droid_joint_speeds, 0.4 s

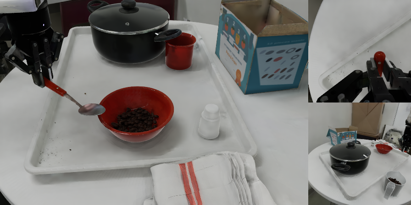R joints -17 18 -3 -145 -6 163 22, 424 -155 107, -3 -3 -100, 60 80 -4, 17. Camera 621 -675 442, 6 78 -62, 100 -7 0

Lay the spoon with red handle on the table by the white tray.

[0.79, 0.01, -0.69, -0.39, -0.17, 0.47, 1.01, 1.00]
